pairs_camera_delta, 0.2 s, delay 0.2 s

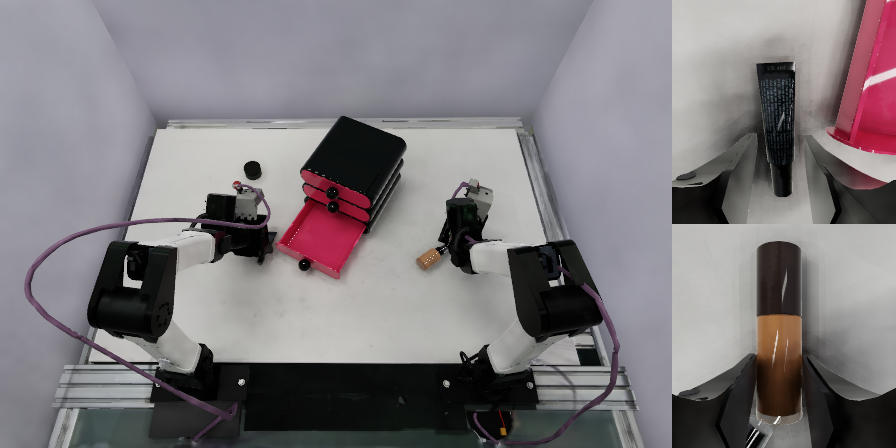R 311 22 1070, 28 -31 91, 93 33 -18, 31. L -185 57 1059, 40 -5 91, 91 8 -40, 38. Camera 959, -2 -51 -86

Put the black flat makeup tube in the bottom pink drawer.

R: position x=+1 y=+6 z=+3 rotation rx=-1.2 ry=+0.3 rz=-0.7 grip=-31 | L: position x=+1 y=-1 z=+11 rotation rx=-0.5 ry=+0.6 rz=-1.5 grip=-1
